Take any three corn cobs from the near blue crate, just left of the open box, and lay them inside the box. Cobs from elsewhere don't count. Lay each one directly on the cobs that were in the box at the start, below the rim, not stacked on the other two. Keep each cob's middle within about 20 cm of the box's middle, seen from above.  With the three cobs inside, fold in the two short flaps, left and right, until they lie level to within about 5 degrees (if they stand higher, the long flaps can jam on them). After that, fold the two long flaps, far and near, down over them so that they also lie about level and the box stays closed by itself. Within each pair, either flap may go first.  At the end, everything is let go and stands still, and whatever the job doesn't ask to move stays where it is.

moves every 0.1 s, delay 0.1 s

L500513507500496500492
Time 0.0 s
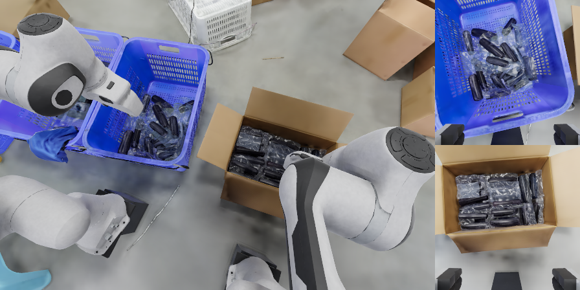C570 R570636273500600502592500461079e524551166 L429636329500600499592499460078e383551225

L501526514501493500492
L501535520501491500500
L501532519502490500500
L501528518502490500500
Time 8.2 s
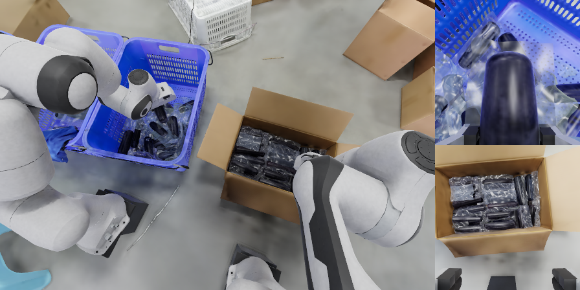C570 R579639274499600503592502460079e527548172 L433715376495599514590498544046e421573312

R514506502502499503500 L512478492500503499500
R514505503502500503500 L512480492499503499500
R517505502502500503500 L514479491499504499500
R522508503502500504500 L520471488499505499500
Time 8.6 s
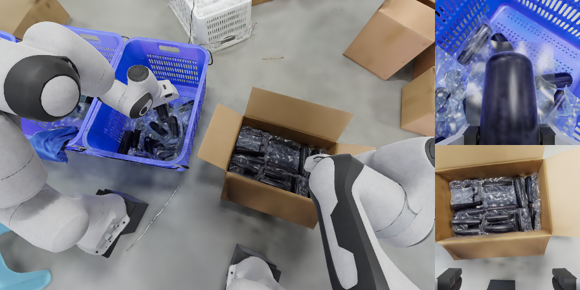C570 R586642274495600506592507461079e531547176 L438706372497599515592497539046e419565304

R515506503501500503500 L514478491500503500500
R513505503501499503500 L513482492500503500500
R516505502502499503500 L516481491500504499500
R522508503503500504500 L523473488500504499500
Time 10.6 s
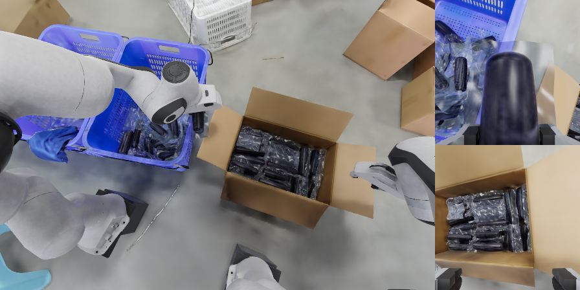C570 R623661277471594519587534465079e554547211 L487675346509599514599489509046e419551279

R520512503502500504500 L532508488500504499500
R520513503502500504500 L532510489500504499500
R519513504502499504500 L531511489500504499500
R521513502503500504500 L531512489500503499500
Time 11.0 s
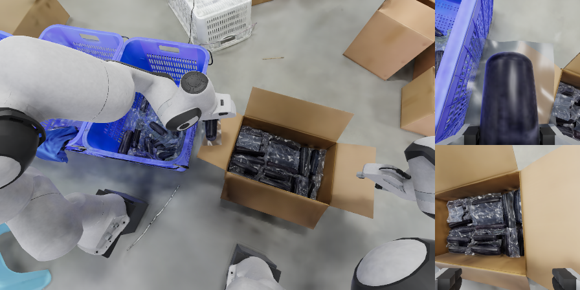C570 R631667277466591522585540466079e561552220 L500678340512599513599488503046e425554281

R520513503503500504500 L531512489500503499500
R519513503503499504500 L531513489500504499500
R519513504502499504500 L531514490500504499500
R520513504502500504500 L531515490500504499500
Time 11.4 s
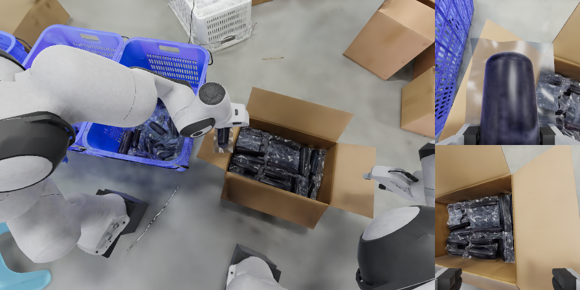C570 R639672278461589525583546468079e568557228 L513684334514598512599486497046e432559284

R520513503503500504500 L531514490501504499500
R520514503503500504500 L531514490501504499500
R519514503502500505500 L531514490500504499500
R519514504502499504500 L531515491500504499500
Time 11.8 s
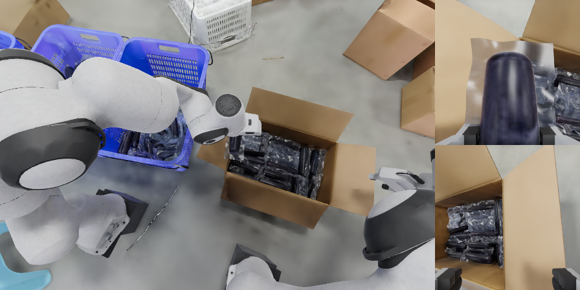C570 R646678278456585528580551470079e576564233 L525690329516598511598485490046e440565286

R519514504503499504500 L531514491500504498500
R518516504503500504500 L531514489500504499500
R517517504503500504500 L531514489500504499500
R517517505502500504500 L532514490500504499500
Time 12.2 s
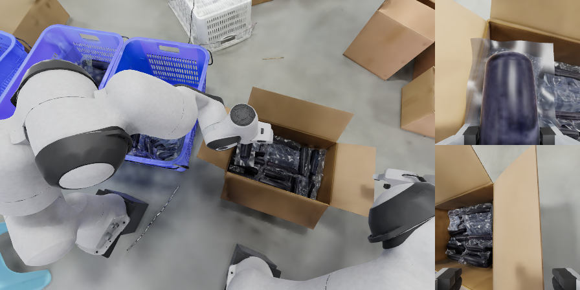C570 R654684279451582530577557472079e584573236 L538696324519598510597483484046e448572287

R510510504502500503500 L532514490500504499500
R505505503 L531514490500504499500
R500502503 L531513490500504499500
R500502502 L532513490500504499500
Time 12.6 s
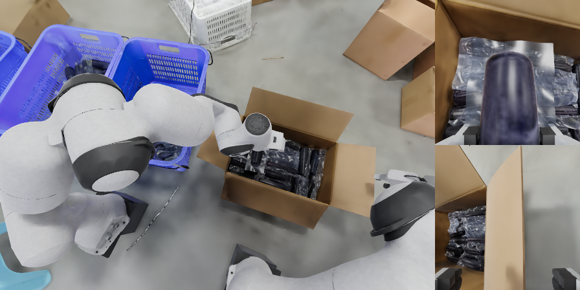C570 R657688280448580532576560473079e589578237 L550701319521597509596481478046e456580287

R501502501 L532513490500504499500
L532513489500504499500
L531514489500504499500
L531515490500503500500
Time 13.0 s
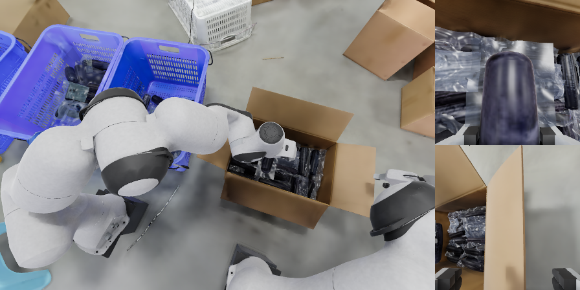C570 R657688280448580532576560473079e589578237 L563707313523597507594480471046e462590286

L531515491500503500500
L531515491
L531516491
L530517491
